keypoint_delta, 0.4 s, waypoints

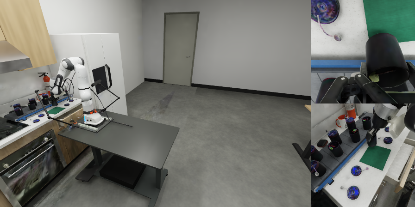R -1262 804 1655, -39 91 16, -37 0 -93, 62. Camera 1081, 0 45 89, 100 0 0

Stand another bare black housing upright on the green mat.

R507536485485500465514501539
